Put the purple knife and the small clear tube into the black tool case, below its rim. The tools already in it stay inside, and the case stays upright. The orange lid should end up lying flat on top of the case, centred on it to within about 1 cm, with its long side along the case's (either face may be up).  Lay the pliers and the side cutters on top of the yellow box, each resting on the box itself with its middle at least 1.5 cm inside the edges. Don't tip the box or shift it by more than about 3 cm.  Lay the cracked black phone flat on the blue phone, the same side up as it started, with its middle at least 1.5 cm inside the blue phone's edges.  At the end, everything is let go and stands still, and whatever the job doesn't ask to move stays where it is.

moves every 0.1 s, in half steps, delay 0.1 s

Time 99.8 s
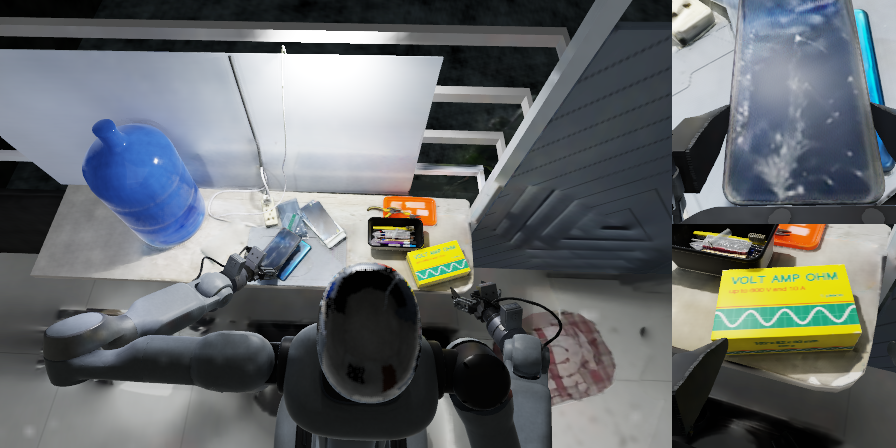C563 R595783345482560578598503520099e586734198 L444808376540570559581503442087e368696283

L545534480498504498490
L525542483
L507542490
L496528494498500502514
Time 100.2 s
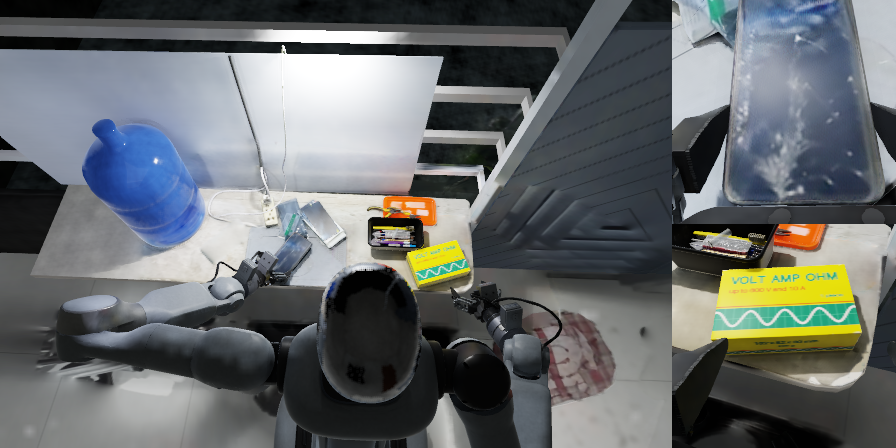C563 R595783345482560578598503520099e586734198 L450815374542570558580502440087e369697292

L496512494498500502512
L498506496498500500510
L500506494
L498504496
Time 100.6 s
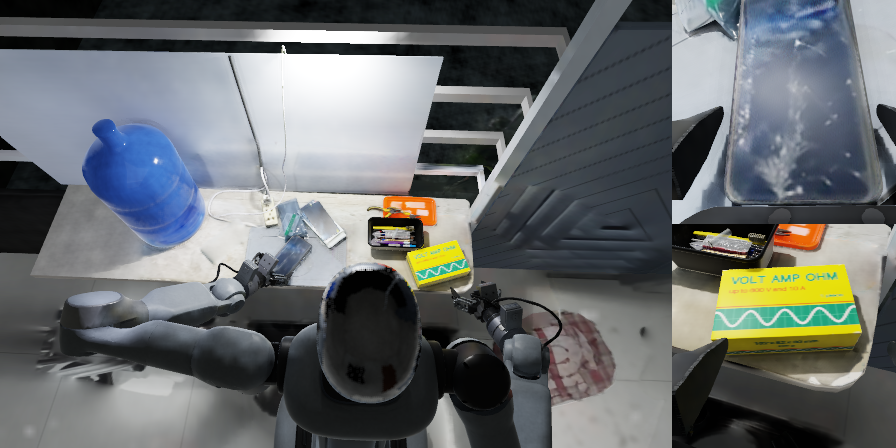C563 R595783345482560578598503520099e586734198 L450816374541570558580502440097e369697291

L500504496
L500504496
L495464490
L489424483
L481402473
L474406459
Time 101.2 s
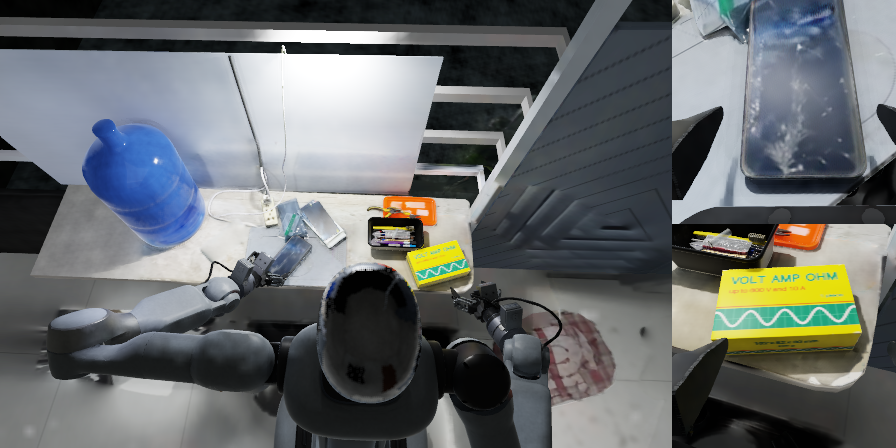C563 R595783345482560578598503520099e586734198 L447805370541571557580502440097e369696275

L469420452
L472424458
L485454479
L496484494e510506472
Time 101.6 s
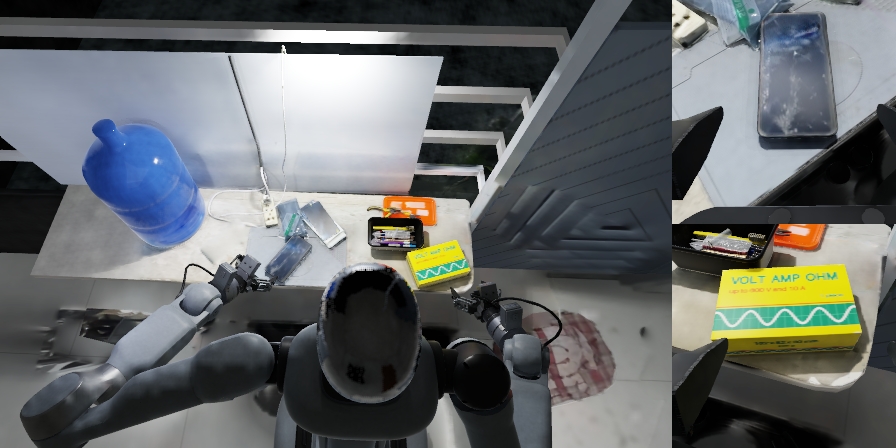C563 R595783345482560578598503520099e586734198 L440791362541570558580502440097e372697249

Le502506492
hold
hold
hold
